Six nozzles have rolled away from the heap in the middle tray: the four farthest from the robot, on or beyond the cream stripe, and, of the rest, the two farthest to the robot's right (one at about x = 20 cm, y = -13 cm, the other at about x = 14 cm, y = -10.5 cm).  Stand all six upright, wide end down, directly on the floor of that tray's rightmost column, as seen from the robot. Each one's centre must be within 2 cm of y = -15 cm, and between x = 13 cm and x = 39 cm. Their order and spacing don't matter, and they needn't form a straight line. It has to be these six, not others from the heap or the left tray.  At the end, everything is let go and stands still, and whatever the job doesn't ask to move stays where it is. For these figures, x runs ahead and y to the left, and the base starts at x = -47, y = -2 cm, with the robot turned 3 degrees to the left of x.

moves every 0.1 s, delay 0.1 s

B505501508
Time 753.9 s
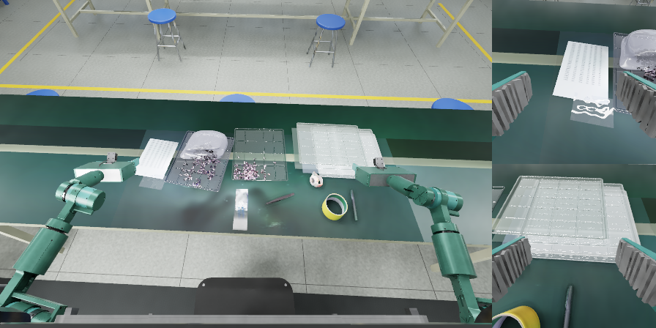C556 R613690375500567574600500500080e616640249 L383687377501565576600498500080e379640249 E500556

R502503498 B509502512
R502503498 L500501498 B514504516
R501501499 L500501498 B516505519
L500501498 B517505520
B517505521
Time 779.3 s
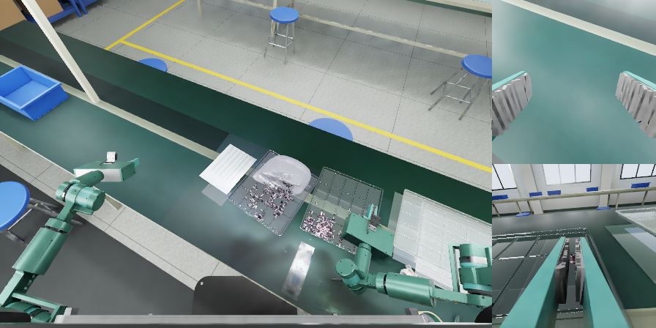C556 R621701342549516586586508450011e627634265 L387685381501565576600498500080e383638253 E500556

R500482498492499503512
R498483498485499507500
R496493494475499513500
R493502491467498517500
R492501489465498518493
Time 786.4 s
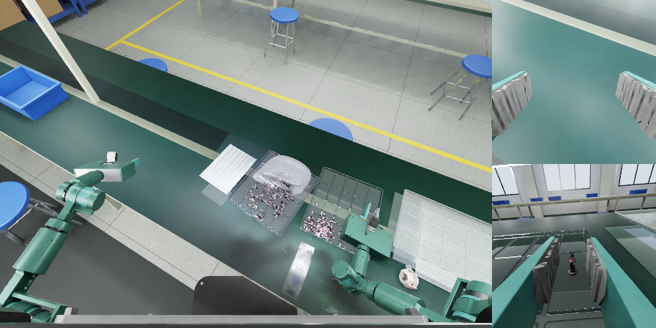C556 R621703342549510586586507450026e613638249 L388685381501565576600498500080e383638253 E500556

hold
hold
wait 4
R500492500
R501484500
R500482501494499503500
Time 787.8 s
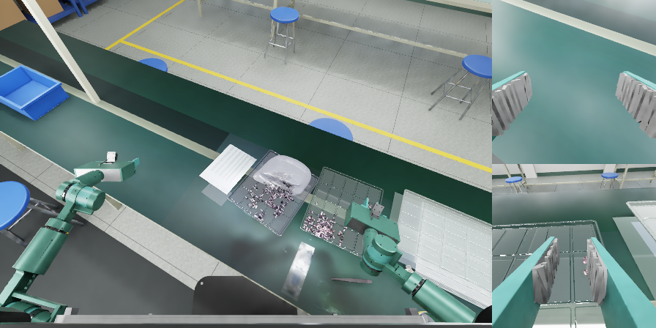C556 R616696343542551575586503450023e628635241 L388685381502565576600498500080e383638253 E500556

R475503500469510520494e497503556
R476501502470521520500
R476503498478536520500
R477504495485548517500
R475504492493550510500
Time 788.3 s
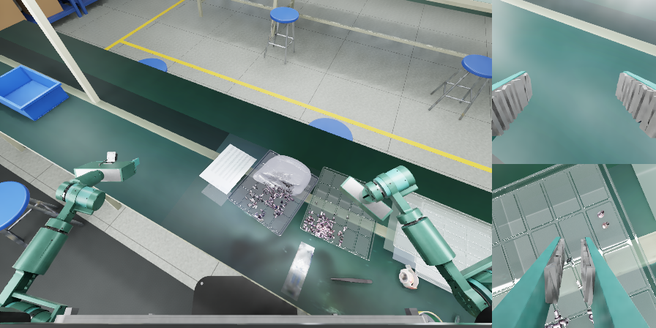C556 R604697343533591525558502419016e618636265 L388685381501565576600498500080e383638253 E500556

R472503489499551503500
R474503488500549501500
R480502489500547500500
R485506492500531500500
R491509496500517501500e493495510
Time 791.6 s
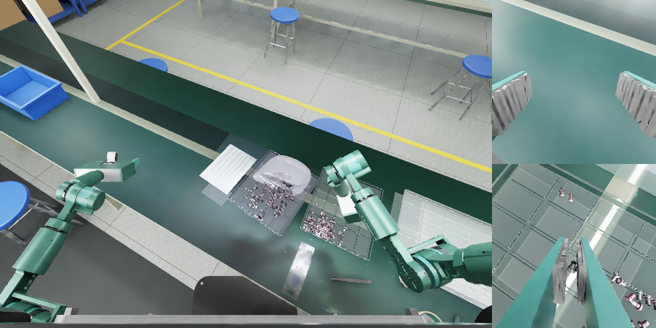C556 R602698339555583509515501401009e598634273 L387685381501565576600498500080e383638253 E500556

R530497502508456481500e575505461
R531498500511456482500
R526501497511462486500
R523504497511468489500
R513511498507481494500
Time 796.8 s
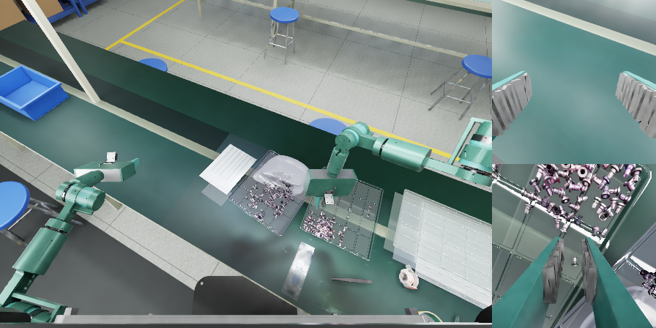C556 R572702343499598479400499498017e623601319 L387685381501565576600498500080e383638253 E500556

R500505500
hold
hold
hold
R499507501
R498513502
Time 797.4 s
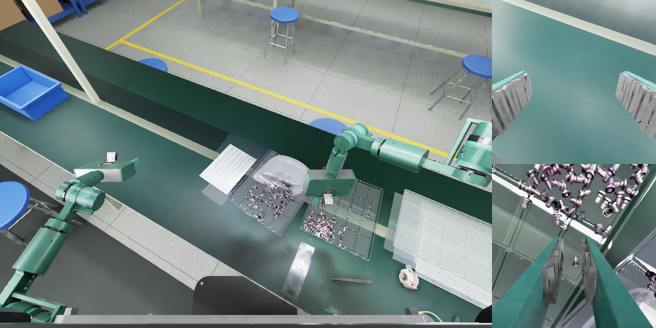C556 R572704344500598480400499498017e621602319 L387685381501565576600498500080e383638253 E500556

R498511502
R499507501
R500503500
hold
hold
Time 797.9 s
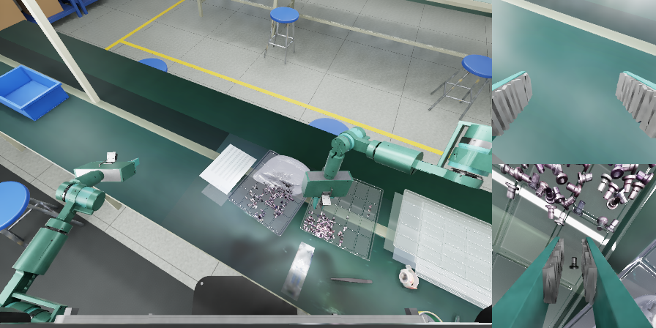C556 R571708345500598480400499498017e618603319 L387685381501565576600498500080e383638253 E500556

hold
R500501500500500500490
R500500500500500500490
hold
hold
hold
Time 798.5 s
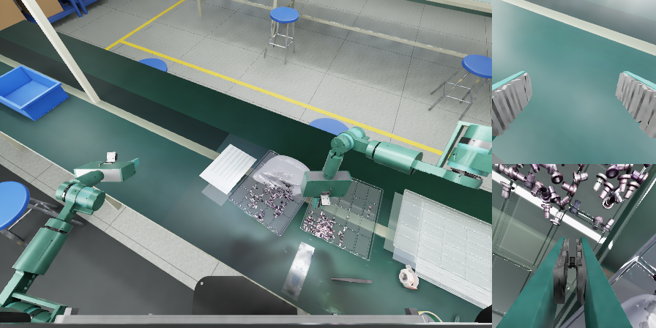C556 R570708345499598480400499498008e618603319 L387685381501565576600498500080e383638253 E500556

hold
R500494500
R500487501500501500500
R499487501500517500500
R497490499500532500500
R498495500500544500500
R500499500500552500500
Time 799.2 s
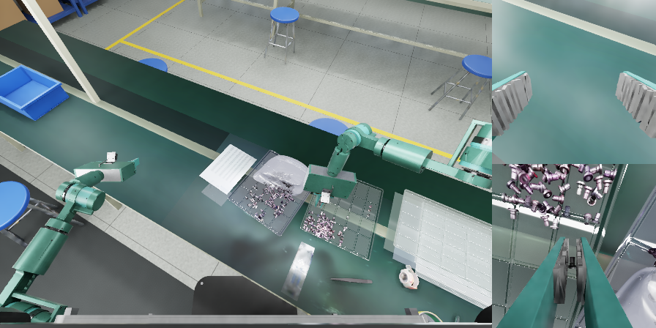C556 R570703345493598481405500532008e625602318 L387685381501565576600498500080e383638253 E500556

R507498500500554500500
R511496500500554501500
R516497500500553500500
R520497500500553500500
R523497501501554500500
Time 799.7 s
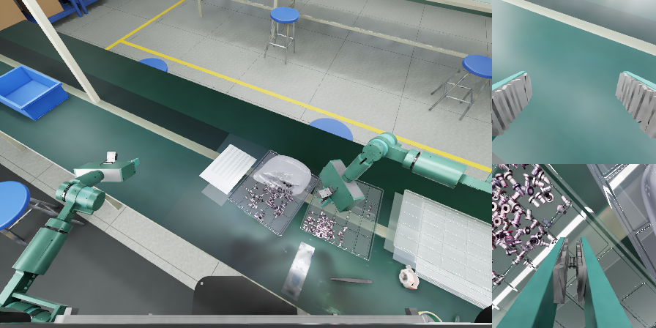C556 R575701345479598496481500598008e642605308 L388685381501565576600498500080e383638253 E500556

R525498501500554500500
R527499499500553500500
R528499499500553499500
R530499497500554499500
R532500495500554500500
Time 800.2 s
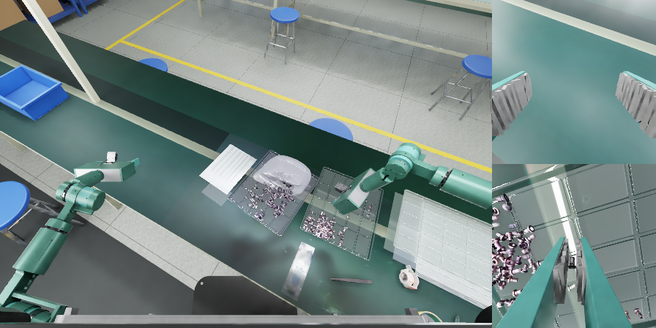C556 R588700345486598516576501565008e655608296 L388685381501565576600498500080e383638253 E500556

R533500492503553501500
R533500491507553501500
R532498488520549499500
R531495485531545494500
R524496481535526490500
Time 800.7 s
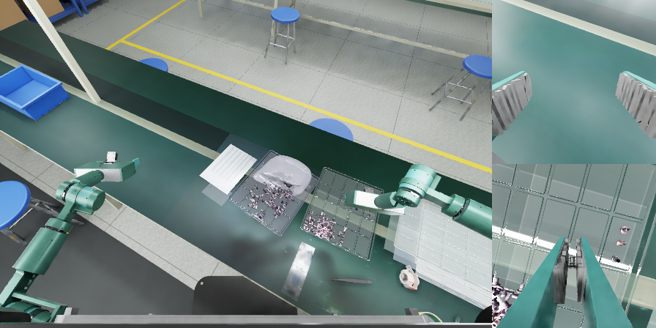C556 R607699341512591541595501470008e657616277 L388685381502565576600498500080e383638253 E500556

R519496483536509486500
R514498482536503485500
R509497485538501484500
R504501484536501484500
R500501488534501484500
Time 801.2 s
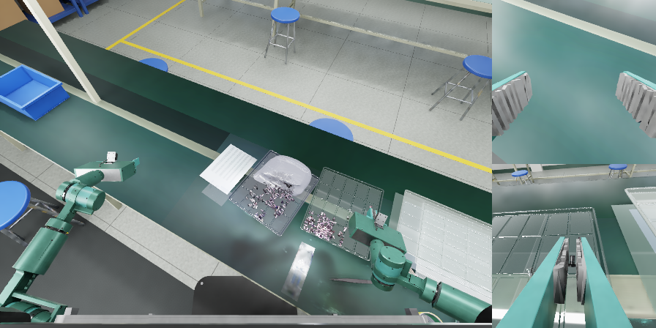C556 R616698334539543582589507454008e641631245 L388685381502565576600498500080e383638253 E500556

R494506492521499490500
R493509499508499496500
R498505502
R499501501
hold
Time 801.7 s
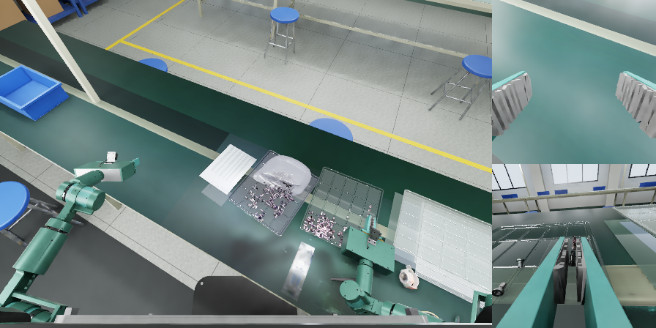C556 R615701331543516589589508456008e622636242 L388685381502565576600498500080e383638253 E500556

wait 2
R500503500502500499500
R500506499504500498500
R499505500503500498500
R498504500
R499502500501500500519
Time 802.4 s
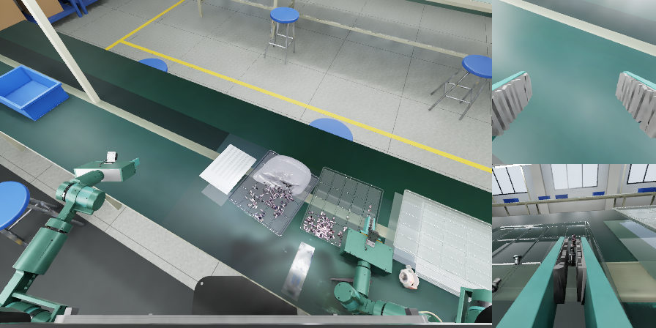C556 R616703331543511589589507456008e617637244 L388685381502565576600498500080e383638253 E500556

R500500500501500500519
R500500500500500500511
hold
hold
hold
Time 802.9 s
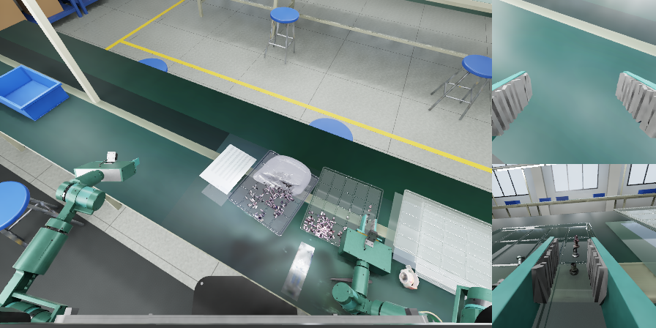C556 R615703331543510590590508456027e617637245 L388685381502565576600498500080e383638253 E500556

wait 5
R500492500
R501485500
R501482502494499502500
R501482504487499505500
R502491506477498511500
R503501508469498514500
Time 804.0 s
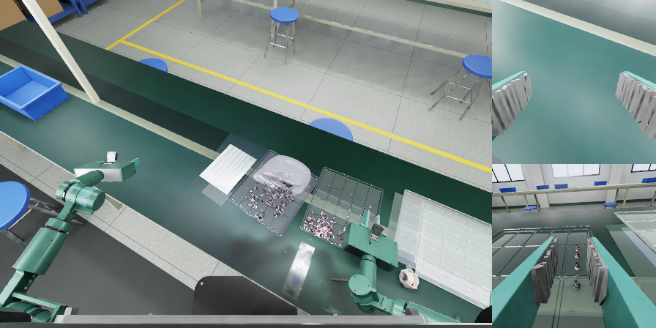C556 R615697332541527587589506456027e631634242 L388685381502565576600498500080e383638253 E500556

R503506510468498515493
R501508511467499515493
R498502514467499515500
R496500515466499516500
R494501514465492514500e529463573
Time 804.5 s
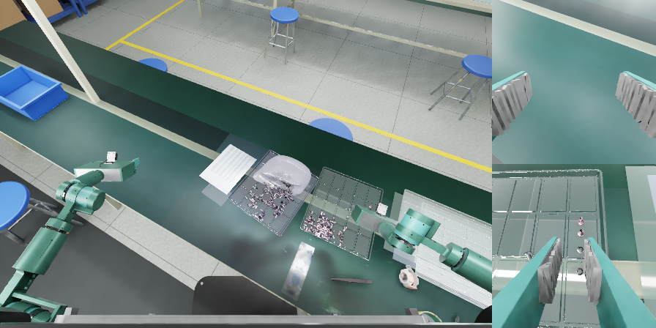C556 R614700336523582553590503456021e654623260 L388685381502565576600498500080e383638253 E500556

R493500516465484513500e520461570
R492501517467469507500
R486503515473456504500
R483502512485451501500
R482499509495449500500
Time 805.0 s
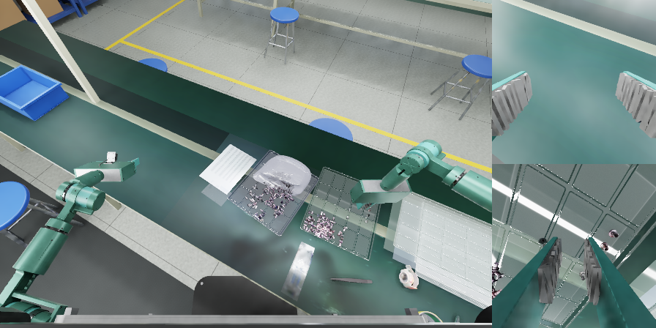C556 R610701344500600504599499511021e658609292 L387685381501565576600498500080e383638253 E500556

R485498507499449499500
R487497504500449500500
R489497502500450500500
R490498501500449500500
R491498500500449500500
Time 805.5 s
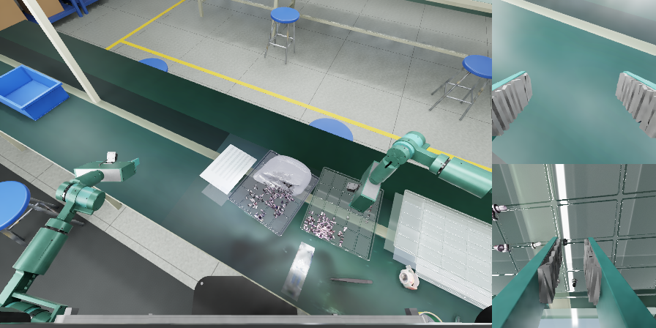C556 R602701345499600500545500590021e653605301 L388685381502565576600498500080e383638253 E500556

R494498499501450500500
R496498499501449500500
R498498498500449499500
R502499498500449499500
R504500498500449500500
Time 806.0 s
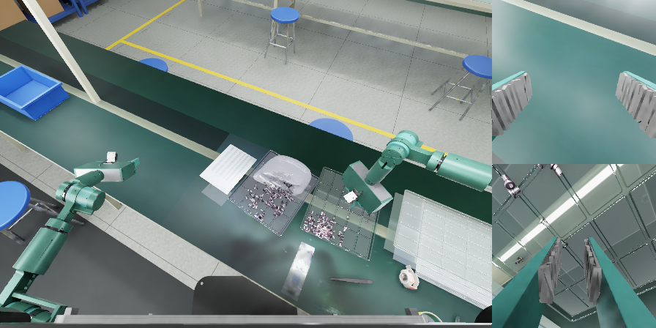C556 R598700344499600500449500586021e653601306 L388685381502565576600498500080e383638253 E500556

R506501498500451500500
R508502498500453500500
R507504499501469500500
R505506500501484500500
R503508500500492499500
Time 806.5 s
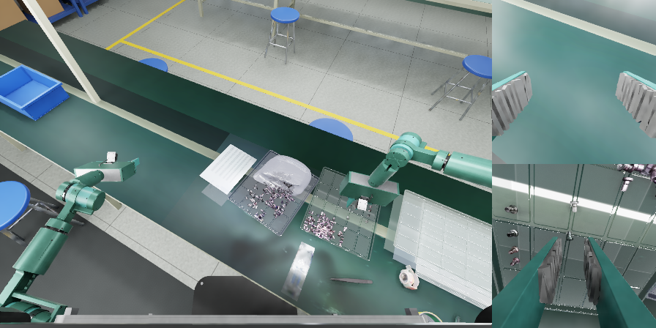C556 R601701343498600500403498526021e655597307 L388685381502565576600498500080e383638253 E500556

R501509501
R500506500
R501502500
hold
hold
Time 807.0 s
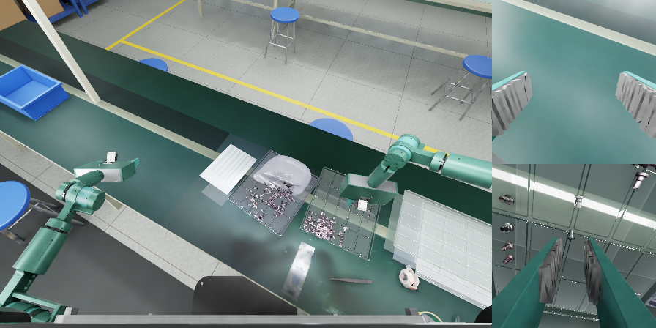C556 R601703343499600500402499522021e654597307 L388685381502565576600498500080e383638253 E500556

R502507501
R503513501
R502511500
R501507499
R500504500
hold
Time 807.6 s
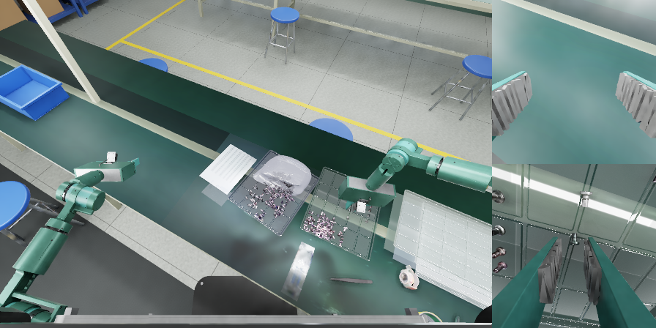C556 R602707344499600500402499522021e653599307 L388685381502565576600498500080e383638253 E500556

hold
hold
hold
R501500501500500500487
R501500500500500500487
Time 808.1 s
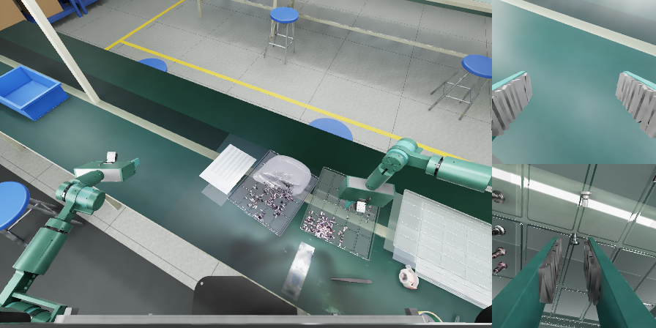C556 R602707344499600500402499522018e652599307 L388685381502565576600498500080e383638253 E500556

R499501500500500500494
hold
hold
hold
R500497501498500501500
R499495502496500501500
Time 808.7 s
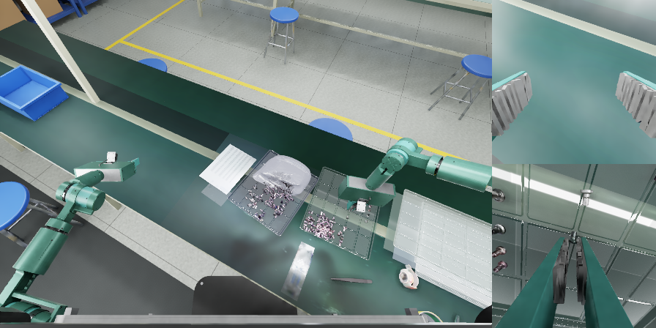C556 R602707344499600499402499521009e652599307 L388685381502565576600498500080e383638253 E500556

R498497506491500502500
R497499508486500503500
R496501507489500503500
R495504505492500502500
R498503502496501501507
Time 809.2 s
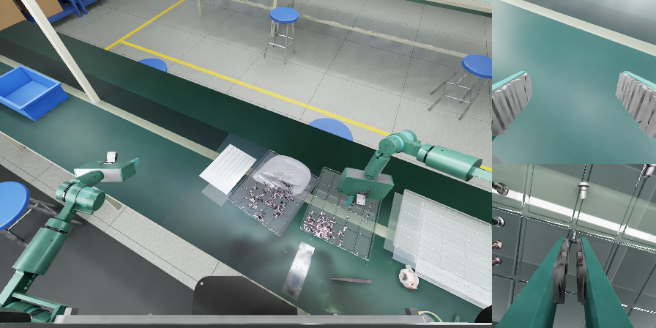C556 R602707346496598481402499521009e645600311 L388685381502565576600498500080e383638253 E500556

R498500502500501501507
hold
hold
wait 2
R498497494500499500500
R497494489500498500500
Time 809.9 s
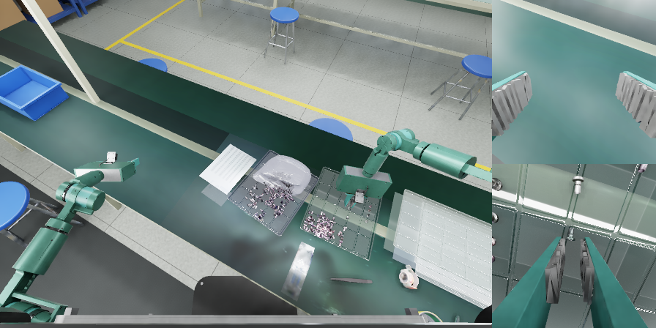C556 R601707347494598480402499522015e642601312 L388685381501565576600498500080e383638253 E500556

R497497485500497500500
R498500484500497500500
R499505490
R500508498
R500505500
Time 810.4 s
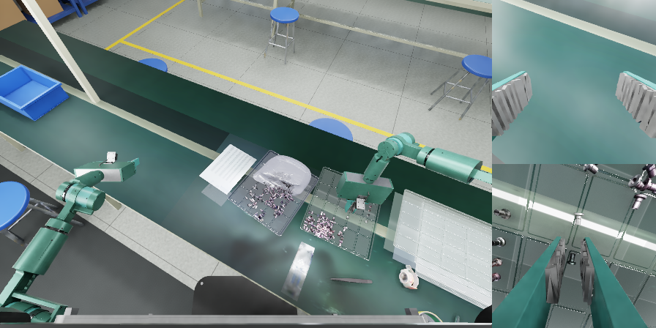C556 R600707341495598480402499518015e646601310 L388685381501565576600498500080e383638253 E500556

hold
hold
hold
R500496498500507500500
R499492496500515500500
R500496497500509500500
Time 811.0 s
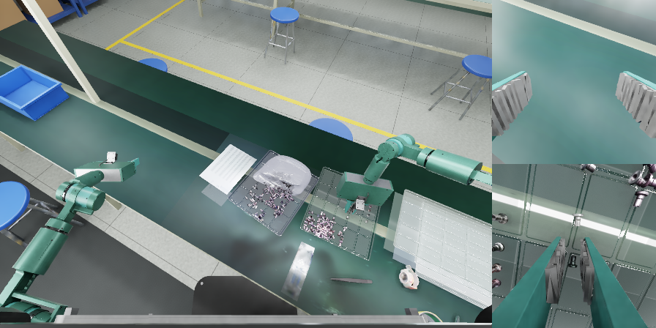C556 R600707340494598480403499526015e646601310 L388685381501565576600498500080e383638253 E500556

R501502499
R500505500
R500506501
R500503500500500500492
R500501500500500500492
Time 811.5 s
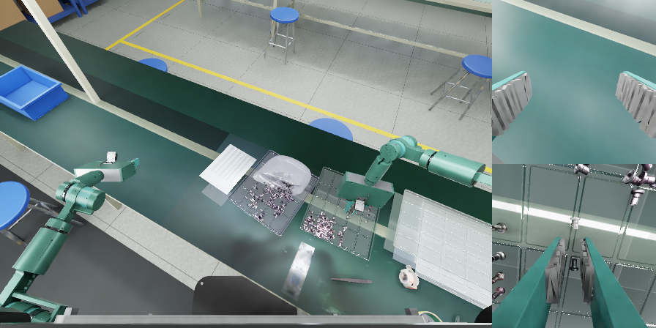C556 R600708340492598481405499530012e647601309 L388685381501565576600498500080e383638253 E500556

hold
hold
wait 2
R500494500
R500487500500501500500
R498487501500515500500
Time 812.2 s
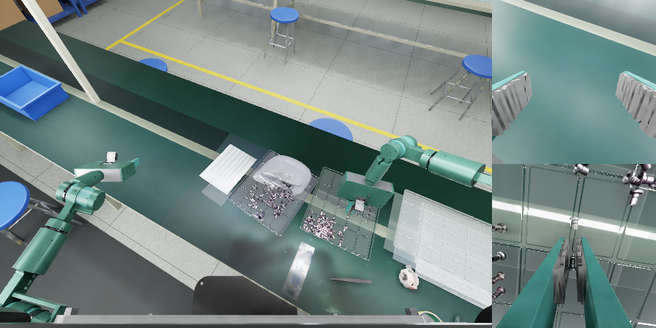C556 R600707339492598480405499531008e648601308 L388685381501565576600498500080e383638253 E500556

R496489502500528500500
R494493503500540500500
R495498501500549500500
R498498501500550500500
R501496501500550500500
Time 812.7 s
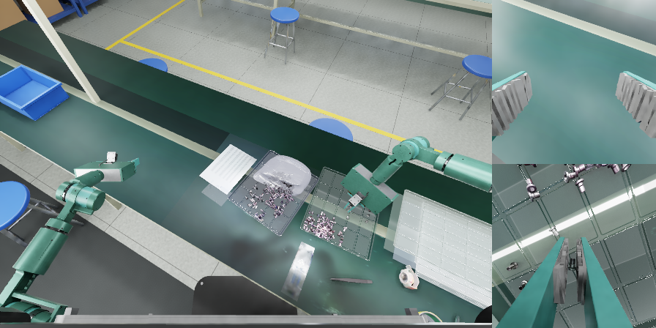C556 R597703341482598489447499585008e656600303 L388685381502565576600498500080e383638253 E500556

R504496501500551500500
R506497500500550500500
R508497500500550500500
R509497500500550500500
R511498499500550500500
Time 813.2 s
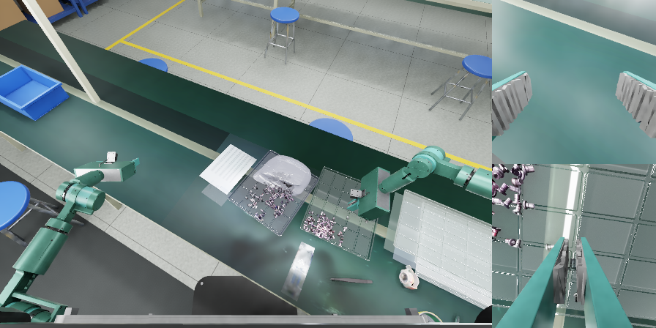C556 R600701341480598509543500590008e664601294 L388685381502565576600498500080e383638253 E500556

R513499497501549500500
R514499495500550499500
R515499494500550499500
R515499491507550501500
R516498489513550501500
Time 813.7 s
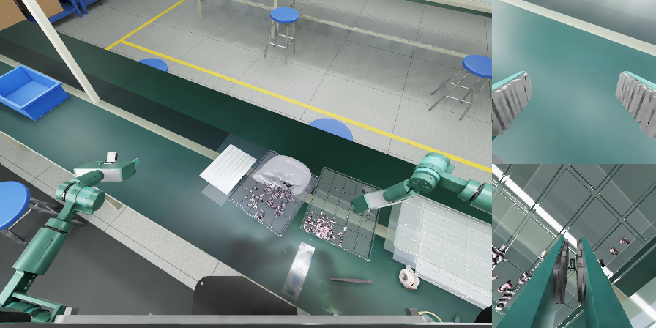C556 R608699340497597524599500514008e664607284 L388685381501565576600498500080e383638253 E500556

R514496488524542497500
R510495485533534492500
R505496481535519489500
R503495482536508486500
R503496484537503484500
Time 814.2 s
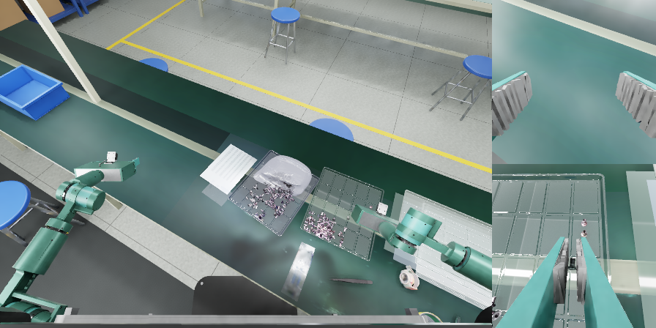C556 R614697334528573562590503456008e652625256 L388685381502565576600498500080e383638253 E500556

R498499482537501484500
R494500484535500485500
R491502487532499485500
R491506493518499491500
R494509500506499496500
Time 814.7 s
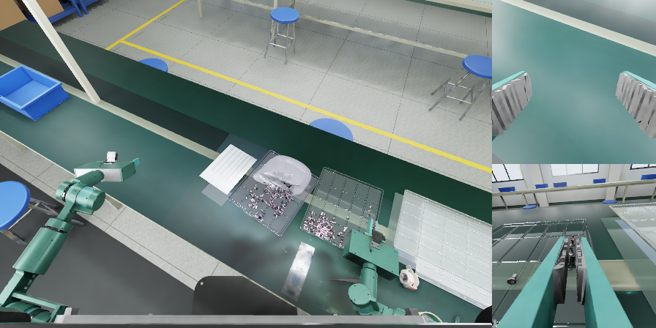C556 R614699326542520588589507455008e626634236 L388685381502565576600498500080e383638253 E500556

R499506501
hold
hold
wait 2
R500504500502500499500
R499509500504500498500
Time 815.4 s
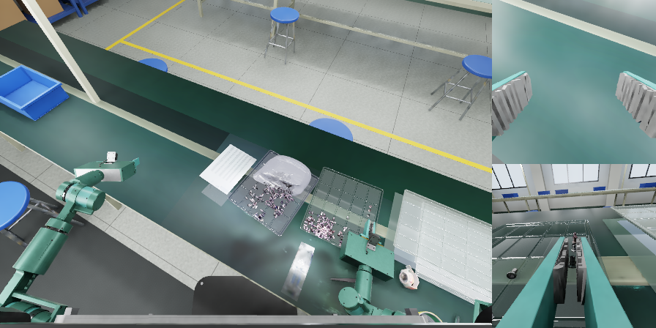C556 R614702326543515589590507456008e620636238 L388685381502565576600498500080e383638253 E500556

R498508501503501499500
R498505501502501500500
R498503500501500500519
R498502500500500500519
R500502500500500500511
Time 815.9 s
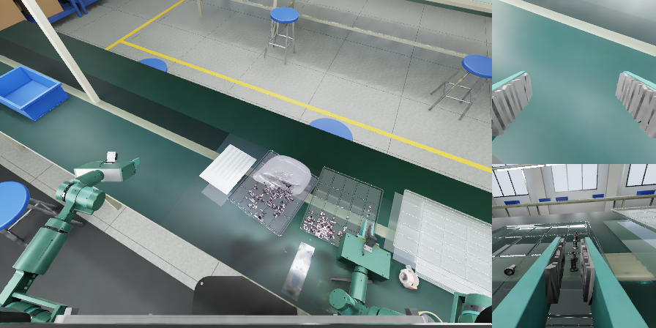C556 R612703327543509590589507456020e613637242 L388685381502565576600498500080e383638253 E500556

R501502500
hold
R501502499
R500502499
hold
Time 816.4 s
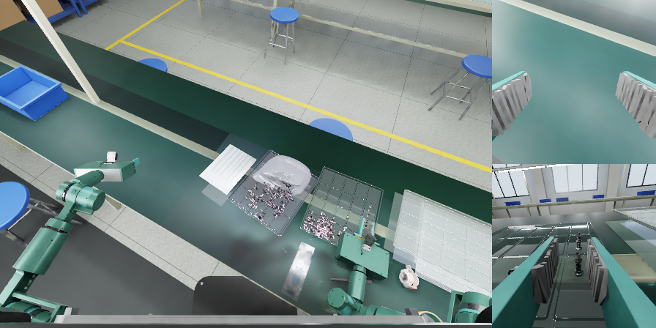C556 R612703328543509590590507456027e612637243 L388685381502565576600498500080e383638253 E500556

hold
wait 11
R501493500
R501484500
R499482502494498502500
R497482504488497505500
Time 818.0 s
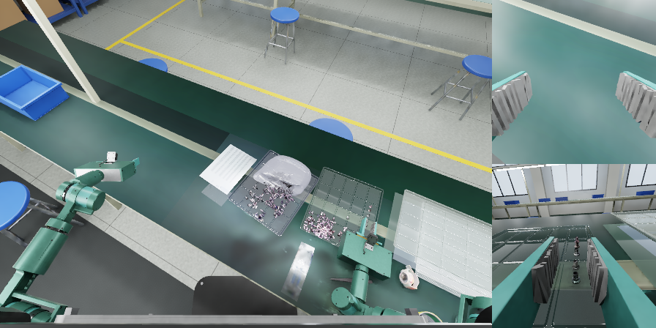C556 R612699328543512589589506456027e618636241 L388685381502565576600498500080e383638253 E500556

R495489507478495509500
R490497509469493512500
R489498510467492513493
R488498511467493513493
R485498513466493512500
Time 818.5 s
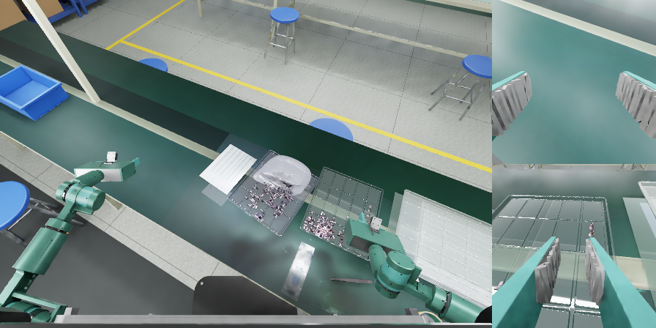C556 R608696331527561575593502464023e644629242 L388685381502565576600498500080e383638253 E500556

R486500513465493511500e527481581
R483503513465494511500e515479580
R484507510466494509500e502481570
R490511509478496506500
R494516505489498503500
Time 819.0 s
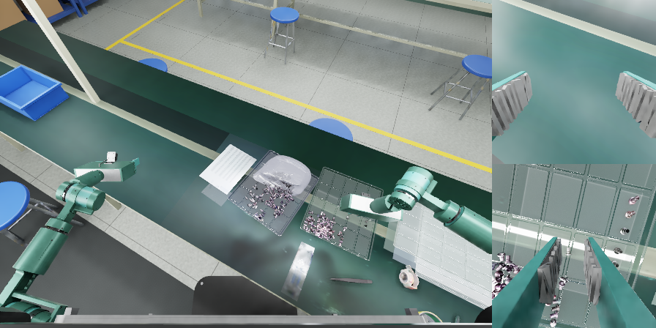C556 R600698337507596528597501475021e653621276 L387685381501565576600498500080e383638253 E500556

R498515500495500501500
R499510500
R499505500
hold
hold
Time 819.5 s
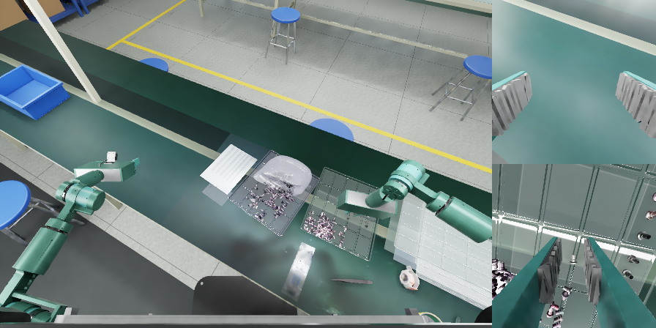C556 R599704337505598521597500475021e650621280 L388685381502565576600498500080e383638253 E500556

hold
R500506500
R501513500
R501511499
R500507499
R500504500
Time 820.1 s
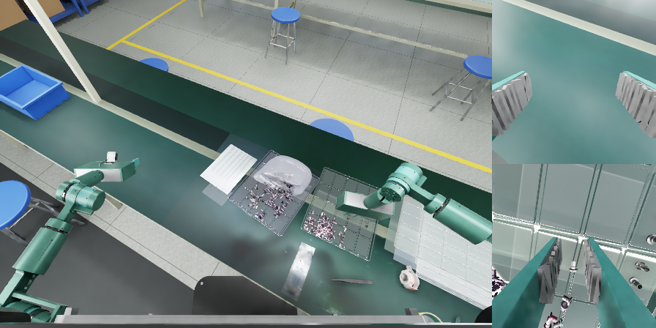C556 R599707338505598522597501475021e650622279 L388685381502565576600498500080e383638253 E500556

hold
hold
hold
R500500500500499500486
R500500500500499500486
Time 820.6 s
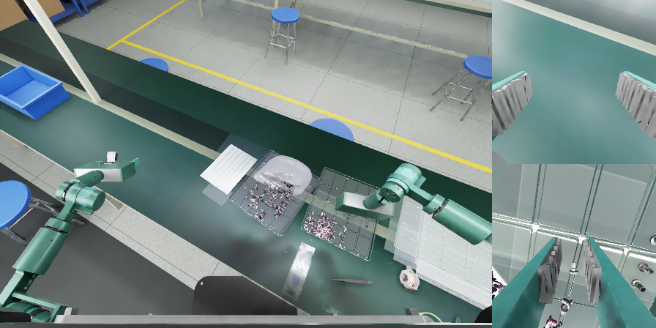C556 R599708338505598522597501475017e649622279 L388685381502565576600498500080e383638253 E500556

R500500500500500500495
hold
hold
hold
R500491500
R501483500500501500500
